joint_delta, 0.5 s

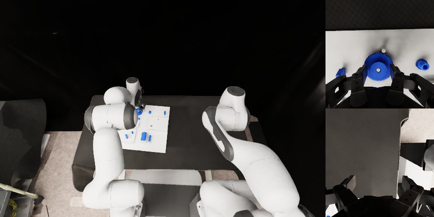R joints -1 -41 0 -154 0 111 45, 320 -251 308, -3 1 -100, -100 1 3, 85. L joints 3 38 -5 -104 5 142 -44, 648 229 39, 0 0 -100, -10 -99 0, 43. Camera -154 41 1202, 57 0 -82, 0 -100 0

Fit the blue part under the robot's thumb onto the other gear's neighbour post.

L490471496493499478487499
